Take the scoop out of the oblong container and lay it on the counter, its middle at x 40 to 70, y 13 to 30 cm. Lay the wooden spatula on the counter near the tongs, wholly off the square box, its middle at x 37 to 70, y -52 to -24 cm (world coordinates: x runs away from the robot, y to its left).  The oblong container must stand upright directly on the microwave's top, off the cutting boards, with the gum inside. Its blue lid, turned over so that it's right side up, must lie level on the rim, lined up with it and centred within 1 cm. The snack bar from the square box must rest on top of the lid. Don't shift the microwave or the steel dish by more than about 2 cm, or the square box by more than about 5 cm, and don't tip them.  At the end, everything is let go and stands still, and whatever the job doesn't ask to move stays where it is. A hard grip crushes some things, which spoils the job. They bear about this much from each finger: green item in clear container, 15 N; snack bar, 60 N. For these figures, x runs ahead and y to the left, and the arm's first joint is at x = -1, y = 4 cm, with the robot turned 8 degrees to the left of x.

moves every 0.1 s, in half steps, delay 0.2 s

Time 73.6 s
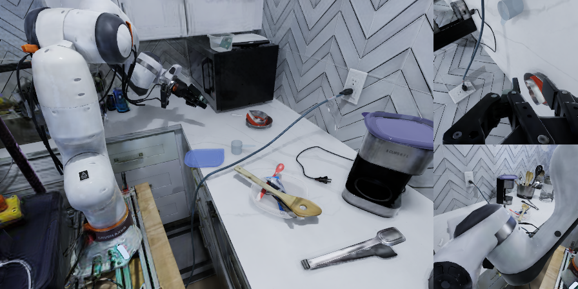C534 R482602471585544469477581553035e420516385

R449510459481484482500
R446506459481484482500
R444506458481482482500
R434510452479480481500
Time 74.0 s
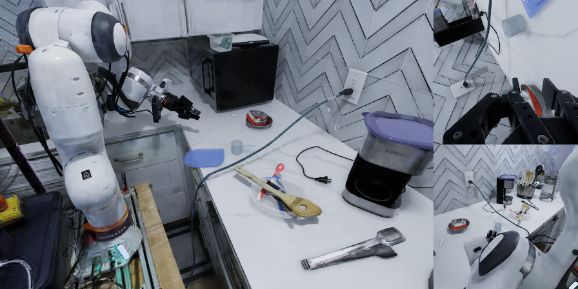C534 R474609462589535471479588543035e417515384

R443506462484482482500
R440506460484482482500
R440508460482480481500
R433514456479478481500
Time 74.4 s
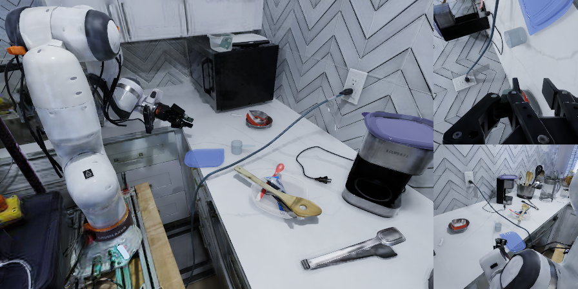C534 R467614455593528474482592533035e414515384

R442508466484482482500
R441512465483482483500
R441520465483480483500
R435532460480480484500
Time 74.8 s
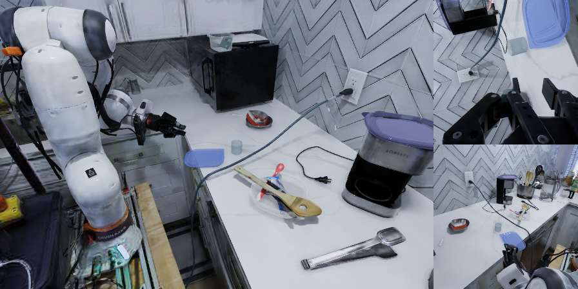C534 R459617446596519480486596524035e412515384

R447526473484484487500
R463534470483484489500
R478542464483486489500
R487546459482486488500
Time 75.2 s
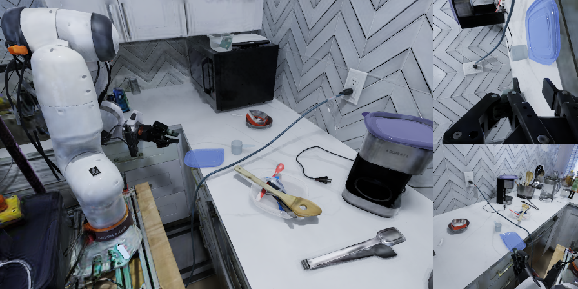C534 R453622438598511485491599515035e413516388

R497548462485488490500
R503544471486492492500
R507536482489494494500
R505526491492494494500
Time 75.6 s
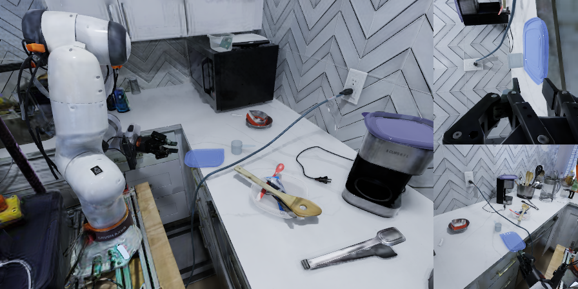C534 R454629430599505489495600506035e417519394

R501520498494494495500
R497514503495494496500
R495510506497494495500
R495508506497494495500
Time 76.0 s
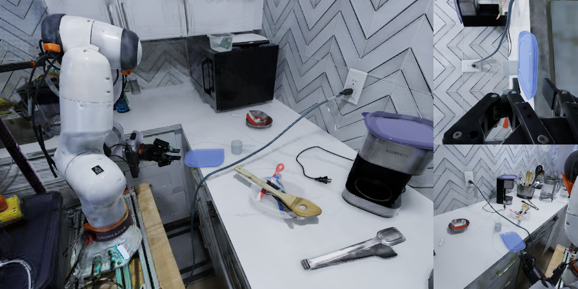C534 R456633425599504489497600503035e421522398

R495508506497494495500
R495510506495494496500
R494508511497494497500
R493504515498496496500
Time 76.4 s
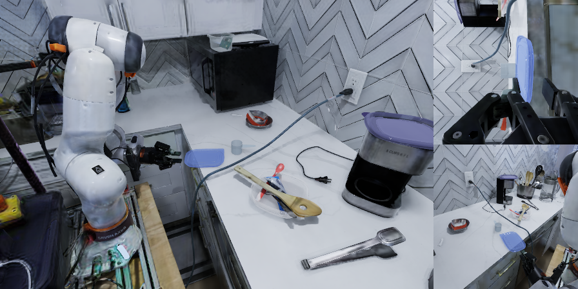C534 R458635423599502489498600501035e423524400

R491500518
R489498520
R488498521
R487496523
